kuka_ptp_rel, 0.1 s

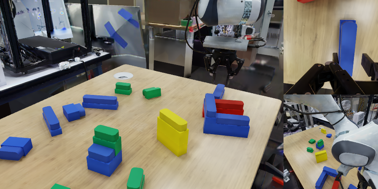R joints -22 15 -16 -130 9 144 27, 423 -336 79, 1 0 -100, 95 31 1, 45. Camera 44 475 432, 63 -64 -44, -72 -70 0

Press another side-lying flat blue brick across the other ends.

PTP_REL {A1 -0.01, A2 1.33, A3 0.19, A4 0.27, A5 0.19, A6 0.78, A7 -0.24}
GRIP(53.4)
